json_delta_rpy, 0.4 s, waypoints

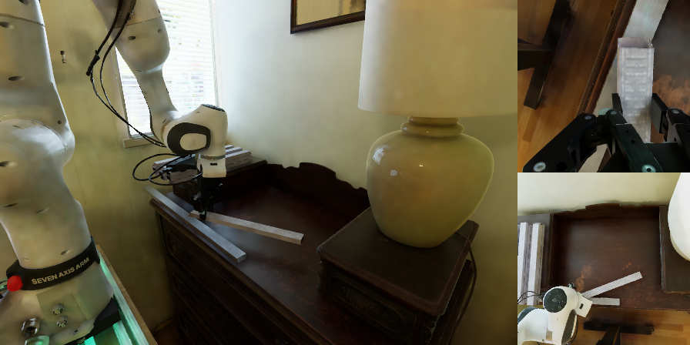R 373 86 53, -7 15 -99, 93 37 -1, 32. Camera 5 -563 463, 64 69 -35, 73 -68 -1

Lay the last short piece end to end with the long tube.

{"arm": {"position": {"x": -18.3, "y": -153.2, "z": 10.8}, "rotation": {"roll": -0.7, "pitch": -0.8, "yaw": -22.9}, "grip": 0.00}}
